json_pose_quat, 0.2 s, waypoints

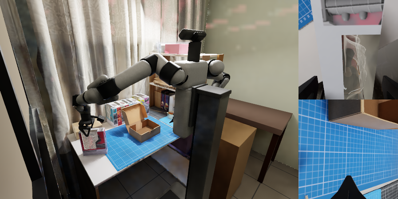R 250 -170 88, 63 45 -63, 70 0 71, 0. L 412 435 170, 0 1 -100, -82 57 0, 65. Camera -440 664 679, 71 -62 -34, -66 -76 0
{"right": {"position": [0.250, -0.170, 0.088], "rotation": [0.114, 0.571, 0.699, 0.415], "gripper": 0.000}, "left": {"position": [0.412, 0.435, 0.170], "rotation": [0.000, -0.465, 0.885, 0.003], "gripper": 0.065}}

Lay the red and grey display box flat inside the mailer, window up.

{"right": {"position": [0.249, -0.169, 0.089], "rotation": [0.115, 0.570, 0.701, 0.413]}, "left": {"position": [0.413, 0.435, 0.163], "rotation": [0.002, -0.465, 0.886, -0.002], "gripper": 0.060}}
